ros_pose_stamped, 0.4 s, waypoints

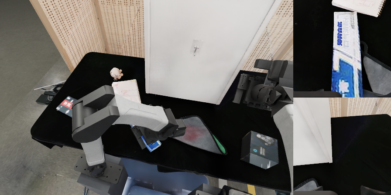R 334 -257 243, 75 -2 -66, -2 -100 1, 74. L 178 85 33, 32 49 -81, 80 -60 -5, 72. Camera -114 -3 725, 59 18 -78, 28 -96 -1
right_pose: {position: {x: 0.3341, y: -0.2567, z: 0.2427}, orientation: {x: 0.912, y: -0.008, z: 0.410, w: 0.007}}
right_gripper: {position: 0.0740}
left_pose: {position: {x: 0.1775, y: 0.0851, z: 0.0326}, orientation: {x: -0.855, y: -0.419, z: -0.263, w: 0.155}}
left_gripper: {position: 0.0722}

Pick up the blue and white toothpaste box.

right_pose: {position: {x: 0.3341, y: -0.2567, z: 0.2426}, orientation: {x: 0.912, y: -0.008, z: 0.410, w: 0.007}}
left_pose: {position: {x: 0.1827, y: 0.0790, z: 0.0238}, orientation: {x: -0.854, y: -0.423, z: -0.265, w: 0.145}}
left_gripper: {position: 0.0325}
